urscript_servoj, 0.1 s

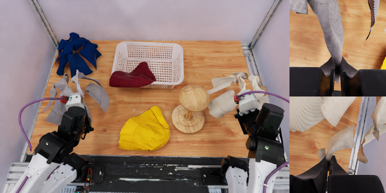R joints -18 29 43 -51 -8 -38, 183 -360 193, 80 -10 -59, 20 -89 42, 6. L joints -29 27 36 -48 -25 -26, 186 270 158, 82 4 -58, 12 -99 10, 7. Camera -170 13 951, 51 3 -86, 2 -100 -2
servoj([-0.3080, 0.4975, 0.7573, -0.8981, -0.1477, -0.6616]) # right
rq_move(236) # right
servoj([-0.4988, 0.4780, 0.6241, -0.8332, -0.4400, -0.4575]) # left
rq_move(234) # left

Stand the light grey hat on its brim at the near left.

servoj([-0.3835, 0.4226, 0.6464, -0.9297, -0.0555, -0.6303]) # right
rq_move(255) # right
servoj([-0.5471, 0.4345, 0.5534, -0.9093, -0.6118, -0.5631]) # left
rq_move(255) # left
